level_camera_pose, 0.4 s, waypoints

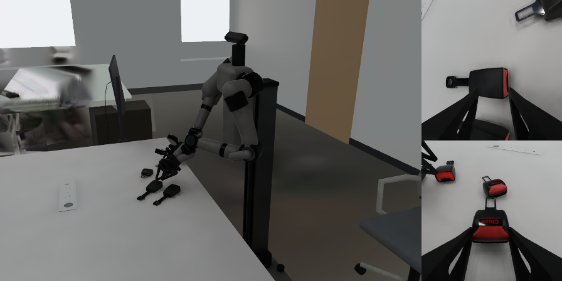R -233 784 1831, -59 40 -70, -76 2 65, 50. L -239 769 1587, -64 77 -1, 43 36 83, 43. Base. Camera 821, 0 34 94, 100 0 0
R442696708441540430424502565050 L440692647436577499543536583043 B500500500

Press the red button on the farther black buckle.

R439700728434543439432501574034 L430683645434575499541536584076
